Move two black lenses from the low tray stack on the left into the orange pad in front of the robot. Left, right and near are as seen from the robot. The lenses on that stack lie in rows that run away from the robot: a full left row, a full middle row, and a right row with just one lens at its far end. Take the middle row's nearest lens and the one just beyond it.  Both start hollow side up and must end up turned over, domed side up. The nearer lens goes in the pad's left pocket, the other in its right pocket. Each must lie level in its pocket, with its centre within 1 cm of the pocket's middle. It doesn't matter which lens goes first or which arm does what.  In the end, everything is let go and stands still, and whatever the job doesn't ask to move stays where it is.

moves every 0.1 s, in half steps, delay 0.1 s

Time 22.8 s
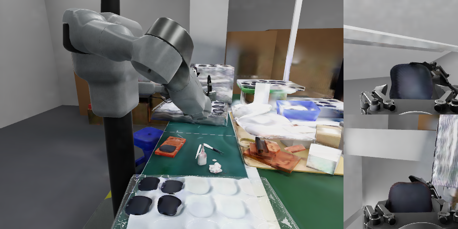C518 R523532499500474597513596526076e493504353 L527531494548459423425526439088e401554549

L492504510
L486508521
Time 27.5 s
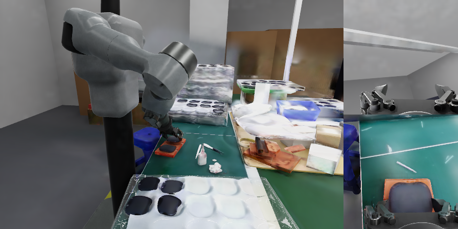C518 R503616487525575562593499463076e497514361 L516534512548458423425526439088e393545552

R495510502
R496506501
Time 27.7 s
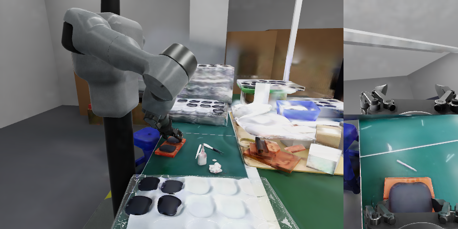C518 R503617487525574562593499463076e498515362 L516534512548458423425526439088e393545552

R496502501
R496502501
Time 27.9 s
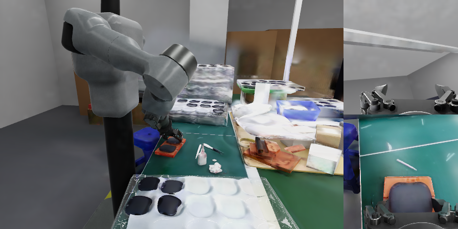C518 R503617487525575562593499463076e497515362 L516534512548458423425526439088e393545552

R496502501
hold
hold
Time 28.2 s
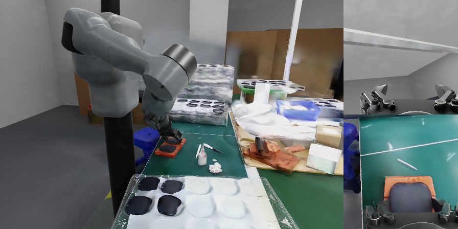C518 R502617487525575562593499464076e498515362 L516534512548458423425526439088e393545552

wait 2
R499502502
R501504504
R501502504500500500515
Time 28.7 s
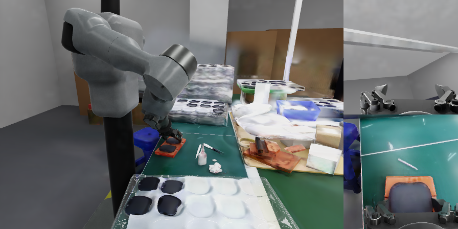C518 R502617488524575562593500464076e498515362 L516534512548458423425526439088e393545552

R501502503500500500515
R500502500500500500512
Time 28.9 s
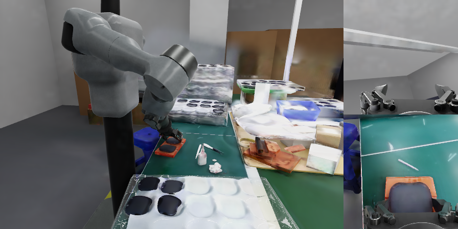C518 R502617488525574562593499464081e498515362 L516534512548458423425526439088e393545552

hold
hold
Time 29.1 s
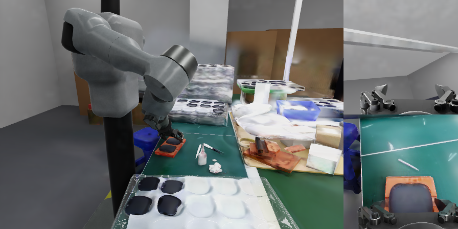C518 R502617488525574562593499464089e498516362 L516534512548458423425526439088e393545552

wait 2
R501488498
R499474497
